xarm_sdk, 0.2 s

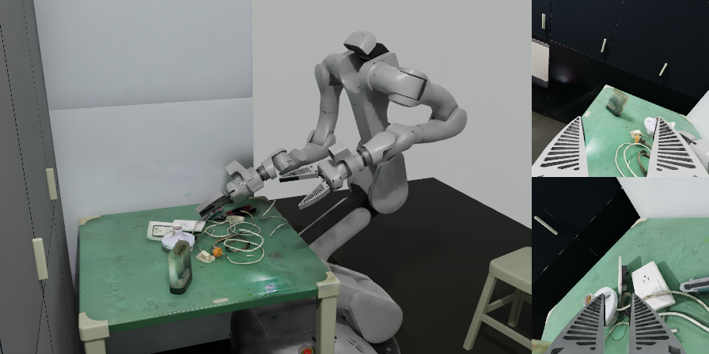R 571 -59 100, 87 -8 -48, -40 -68 -62, 43. L 359 254 260, 94 -1 -34, 11 -94 33, 119. Camera 955 1693 877, -32 -88 -34, -94 34 0
right.set_servo_cartesian([571.4, -58.9, 99.5, -128.1, -38.5, -68.9])
right.set_gripper_position(303)
left.set_servo_cartesian([359.3, 254.3, 259.8, 135.3, -61.6, 47.9])
left.set_gripper_position(842)

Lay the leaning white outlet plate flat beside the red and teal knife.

right.set_servo_cartesian([576.0, -58.0, 90.6, -129.0, -38.7, -68.2])
right.set_gripper_position(180)
